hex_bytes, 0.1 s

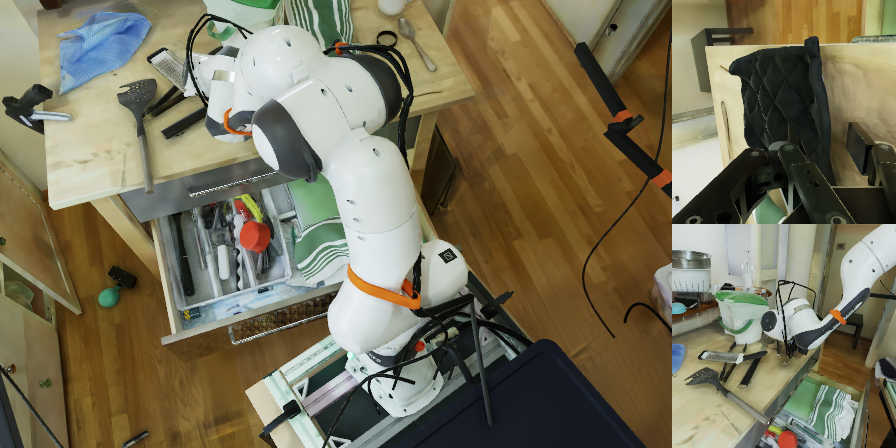R -27 1003 836, 81 55 22, -54 83 -11, 40. Camera 1040, 0 89 45, 100 0 0

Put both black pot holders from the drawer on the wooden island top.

7FD7B07407F68017FB182
